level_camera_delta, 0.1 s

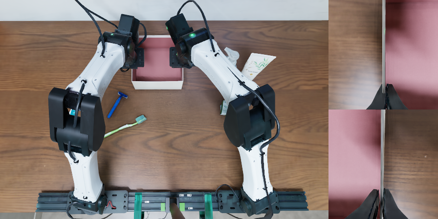R 71 695 430, 0 93 36, 100 0 1, 3. L -115 700 429, 1 93 36, 100 -1 0, 3. Camera 788, 0 95 32, 100 0 0

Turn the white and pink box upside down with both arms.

R496464509525498500497 L492463505524498502497
